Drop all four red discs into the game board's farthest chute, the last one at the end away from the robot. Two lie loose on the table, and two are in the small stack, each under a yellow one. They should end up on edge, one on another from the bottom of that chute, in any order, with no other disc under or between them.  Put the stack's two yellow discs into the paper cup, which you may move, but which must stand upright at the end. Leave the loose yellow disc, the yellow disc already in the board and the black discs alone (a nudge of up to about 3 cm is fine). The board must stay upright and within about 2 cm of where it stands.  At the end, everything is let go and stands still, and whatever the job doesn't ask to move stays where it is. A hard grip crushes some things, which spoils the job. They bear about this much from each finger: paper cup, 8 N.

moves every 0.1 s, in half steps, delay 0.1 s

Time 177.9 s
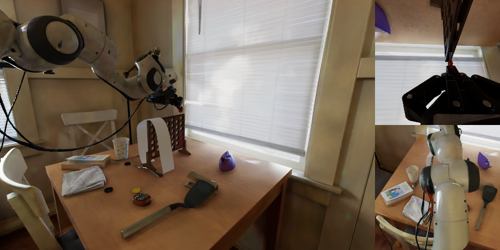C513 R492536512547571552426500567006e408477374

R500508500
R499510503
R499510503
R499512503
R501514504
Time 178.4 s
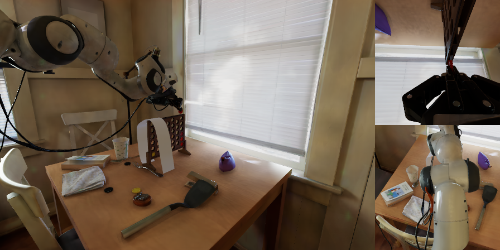C513 R492537511547572551426500567006e408477374

R501516504
R502518506
R503516507
R503514507
R503514507
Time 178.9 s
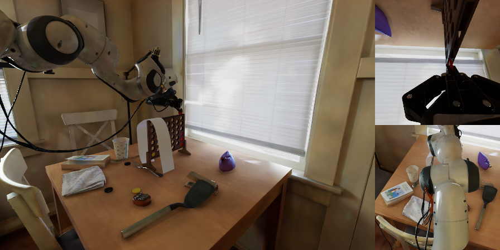C513 R491538511547572551426501567006e408477374

R503514507
R503514507
R503514507
R500514506
R500514504
R498514501
R498514501
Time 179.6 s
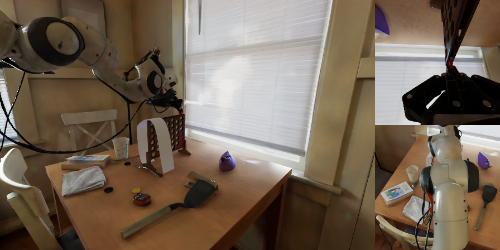C513 R492538512548570553426500567006e408478375

R497514499
R497514499
R497514499
R497514499
R497514499
R497514499
R497504499
R497492497
R497482497
R495472498
R495472498
R495472498
R497472497
R498472494
R498474494
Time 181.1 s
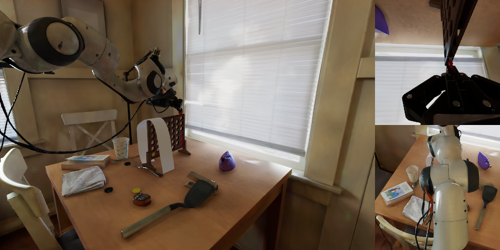C513 R492538512548570553426500567006e408478375

R499478496
R497486497
R497496499
R497504499
R500508500
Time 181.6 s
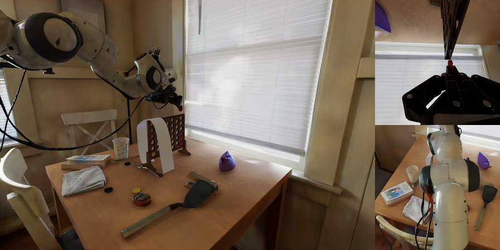C513 R491534511548571552426500568006e408476374

R500508500
R502506499
R502504499
hold
hold
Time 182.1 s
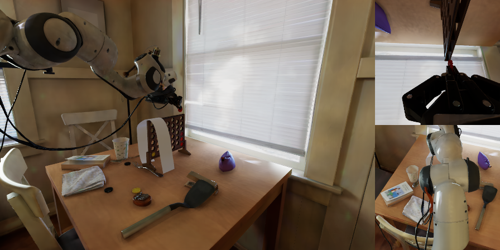C513 R491535511547571552426500567006e408476374

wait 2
R503504503
R504508505
R504510505
R504512505
R503512507
R503510507
R503510507
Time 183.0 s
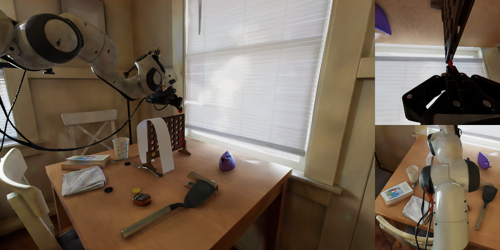C513 R491536511547572552426500567006e408476374

R503508507
R503510507
R503512507
R503516507
R503520507
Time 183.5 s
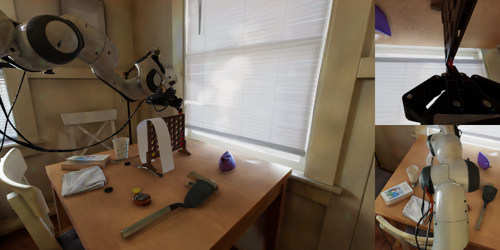C513 R491538511547572551426500567006e408477374

R503514507
R504514505
R504514505
R504514505
R504514505
R504514505
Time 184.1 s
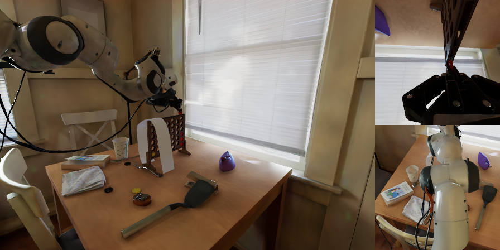C513 R491538511547571552426500567006e408477375

R503514503
R503510503
R503502503
hold
R501494502
